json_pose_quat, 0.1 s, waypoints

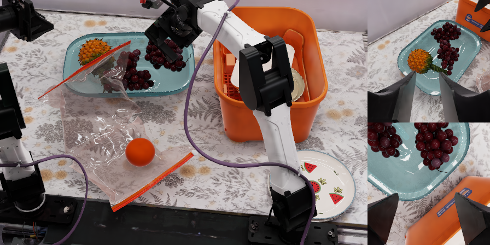R 430 11 181, 49 38 -78, 80 -55 23, 87. L 359 324 290, 74 -65 -19, -66 -76 2, 34. Camera -694 -139 1145, 66 8 -74, 12 -99 0
{"right": {"position": [0.430, 0.011, 0.181], "rotation": [0.046, -0.817, -0.474, -0.325], "gripper": 0.087}, "left": {"position": [0.359, 0.324, 0.290], "rotation": [0.230, 0.726, -0.264, 0.592], "gripper": 0.034}}

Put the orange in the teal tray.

{"right": {"position": [0.391, 0.010, 0.207], "rotation": [0.053, -0.785, -0.532, -0.314], "gripper": 0.088}, "left": {"position": [0.358, 0.324, 0.291], "rotation": [0.228, 0.726, -0.264, 0.593], "gripper": 0.033}}
